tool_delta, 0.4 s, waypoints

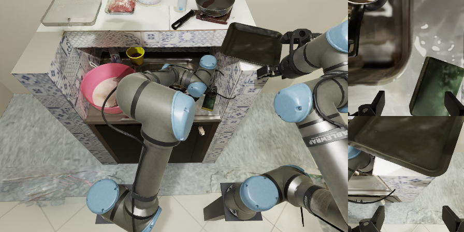R 367 506 490, -3 88 48, 100 0 5, 88. L 186 889 680, 8 99 10, 100 -8 2, 87. Camera 1085, 1 85 53, 100 -2 0

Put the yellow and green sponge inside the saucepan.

L475518480476522532499
